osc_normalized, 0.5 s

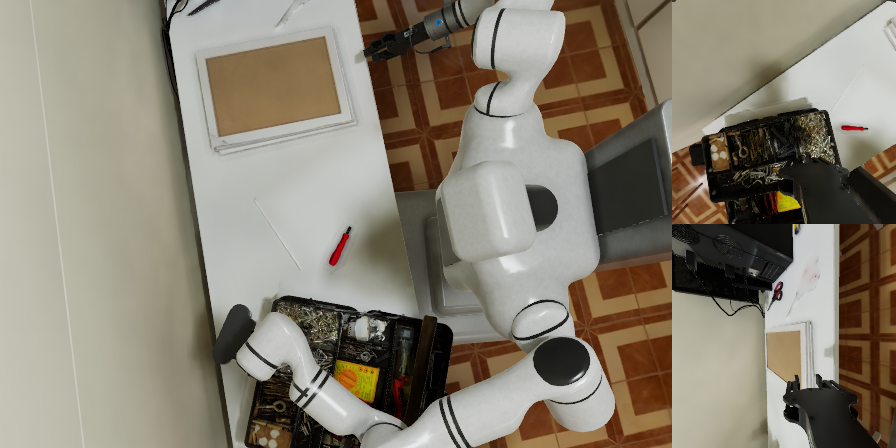R 125 -454 90, 85 8 -53, -52 -5 -85, 37. L 350 167 180, -9 5 -99, -49 -87 0, 13. Camera 277 112 1301, -2 -15 -99, -99 12 0

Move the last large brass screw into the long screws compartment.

[0.000, 0.000, 0.000, 0.000, 0.000, 0.000, -0.20, 0.031, -0.120, -0.001, 0.041, 0.013, 0.406, 0.64]
